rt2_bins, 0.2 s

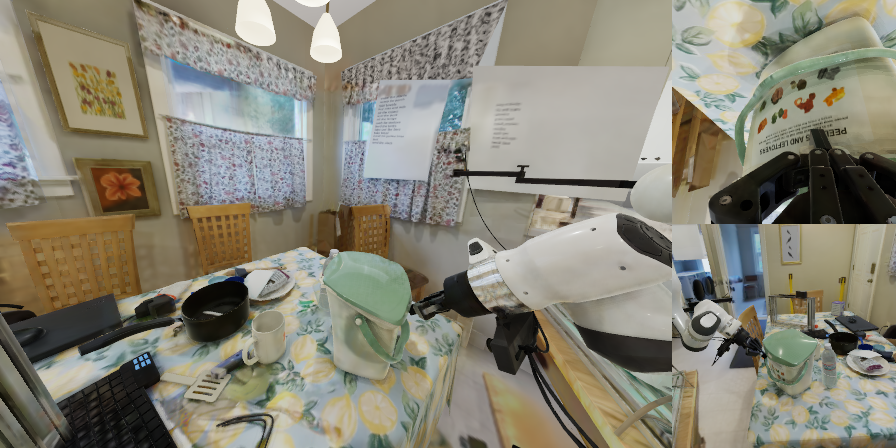R 443 95 177, 61 -35 -71, 51 86 2, 0. Camera 460 522 483, 38 -89 -27, -91 -40 3

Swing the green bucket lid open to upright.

0 127 128 143 128 128 128 255
